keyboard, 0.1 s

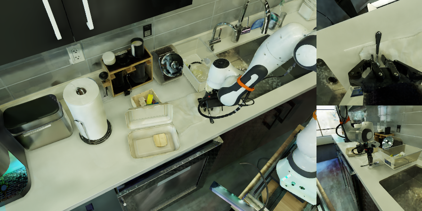R 274 1147 813, -1 100 0, -98 0 -18, 36. Camera 1164, 0 81 59, 100 0 0

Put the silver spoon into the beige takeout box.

> x4
